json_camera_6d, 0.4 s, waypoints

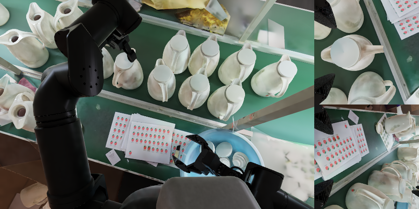R 90 172 827, -67 -32 67, 59 -78 21, 92. L -150 -216 861, 1 24 97, -78 -61 16, 92. Camera 1035, 0 -25 -97
{"right": {"position": [0.090, 0.172, 0.827], "rotation": [-0.460, -0.532, -0.711, 0.587, -0.783, 0.206], "gripper": 0.092}, "left": {"position": [-0.150, -0.216, 0.861], "rotation": [-0.631, 0.754, -0.184, -0.776, -0.610, 0.161], "gripper": 0.092}}

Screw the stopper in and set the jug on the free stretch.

{"right": {"position": [0.090, 0.172, 0.827], "rotation": [-0.461, -0.532, -0.711, 0.586, -0.783, 0.206], "gripper": 0.092}, "left": {"position": [-0.149, -0.218, 0.848], "rotation": [-0.632, 0.751, -0.189, -0.775, -0.611, 0.162], "gripper": 0.092}}
